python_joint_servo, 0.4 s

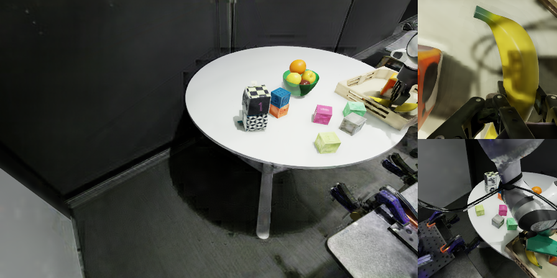R joints -49 41 10 -117 -15 156 -62, 451 -350 25, -2 1 -100, -57 82 2, 35. Camera 156 550 564, 66 -25 -71, -43 -90 -8
arm.servo_j([-0.854, 0.720, 0.171, -2.043, -0.256, 2.729, -1.074])
arm.gripper.move(0.035)

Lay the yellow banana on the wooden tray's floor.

arm.servo_j([-0.847, 0.741, 0.161, -2.036, -0.265, 2.758, -1.067])
arm.gripper.move(0.005)
